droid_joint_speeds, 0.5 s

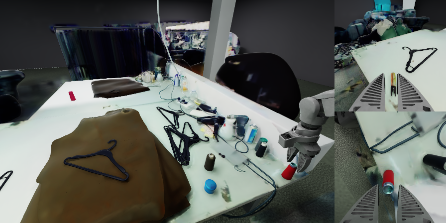R joints 49 -67 -155 -76 12 -4 57, 320 -604 94, 0 -21 -98, 100 -2 0, 52. L joints 145 -7 -37 -135 -54 3 32, -93 686 95, 32 80 -50, 93 -37 0, 32. Base. Camera -120 23 649, 87 -1 -50, -1 -100 0

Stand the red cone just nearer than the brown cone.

[-0.07, 0.02, 0.02, 0.03, 0.02, 0.00, -0.04, 0.57, 0.00, 0.00, 0.00, 0.00, 0.00, 0.00, 0.00, 0.72, 0.000, 0.000, 0.000]
